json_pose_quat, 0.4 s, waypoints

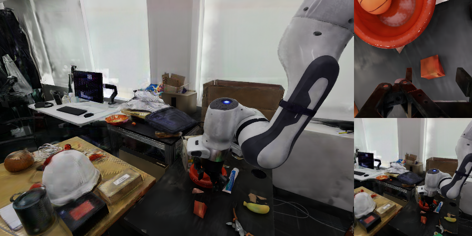R 586 140 121, 16 -13 -98, -99 4 -16, 64. Camera 325 528 564, 70 -62 -36, -66 -75 1
{"arm": {"position": [0.586, 0.140, 0.121], "rotation": [0.011, -0.685, 0.721, -0.103], "gripper": 0.064}}

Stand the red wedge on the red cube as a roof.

{"arm": {"position": [0.600, 0.159, 0.122], "rotation": [-0.023, -0.775, 0.632, -0.017], "gripper": 0.066}}
